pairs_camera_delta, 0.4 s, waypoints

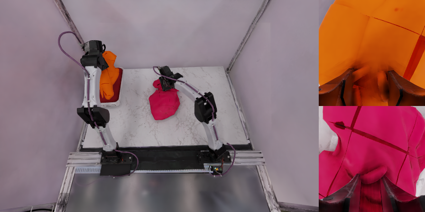R 45 -133 1064, -17 -10 98, 94 -32 13, 25. L -365 -228 882, -46 -21 87, 78 -56 28, 38. Camera 972, -3 -49 -87

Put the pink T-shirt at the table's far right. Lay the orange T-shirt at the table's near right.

R: position x=-6 y=-23 z=-28 rotation rx=+3.6 ry=-2.1 rz=+1.0 grip=-25 | L: position x=-6 y=-6 z=-35 rotation rx=+3.2 ry=-3.4 rz=+0.5 grip=-38
